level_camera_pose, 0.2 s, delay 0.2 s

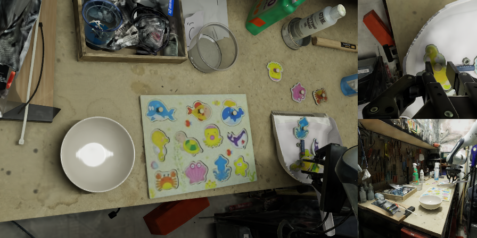R 753 672 31, 7 99 16, 7 -16 98, 26. Camera 715, 47 87 16, 88 -48 0
R688668258507599516507484598026

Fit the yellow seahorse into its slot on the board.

R689670258509598516509483598026
